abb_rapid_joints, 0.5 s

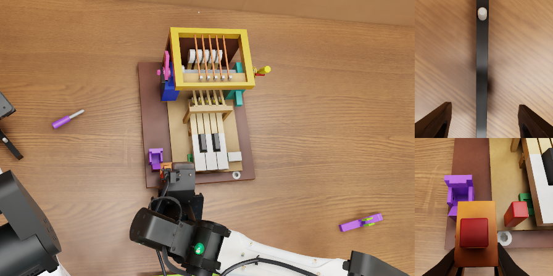R joints 68 112 69 -26 39 58, 258 98 76, 69 5 -72, 5 -100 -2, 26. L joints 28 123 94 -47 -3 -11, 415 472 62, 21 15 -97, 62 -78 1, 58. Camera 140 206 860, 27 -23 -93, -6 -97 23
T_ROB_R: MoveAbsJ [68.1,112.0,69.5,-26.5,38.6,58.3], vmax, fine, tool0;
T_ROB_R: g_MoveTo 26.3;
T_ROB_L: MoveAbsJ [27.8,122.6,94.1,-46.6,-2.6,-11.4], vmax, fine, tool0;
T_ROB_L: g_MoveTo 58.3;

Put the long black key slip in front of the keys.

T_ROB_R: MoveAbsJ [67.7,112.0,69.5,-26.2,38.5,57.6], vmax, fine, tool0;
T_ROB_R: g_MoveTo 0.0;
T_ROB_L: g_MoveTo 58.9;
